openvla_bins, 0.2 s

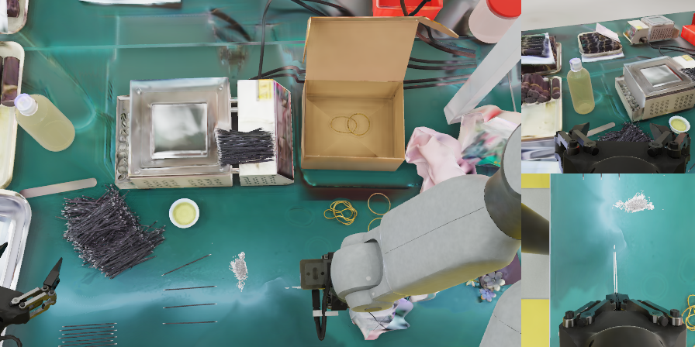R 114 197 1139, -9 24 97, -5 -97 24, 3. L -350 123 996, 22 -63 75, 96 26 -6, 89. Camera 1212, 0 -24 -97

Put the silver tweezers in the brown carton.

128 126 128 129 128 128 0 128 128 128 128 128 128 255
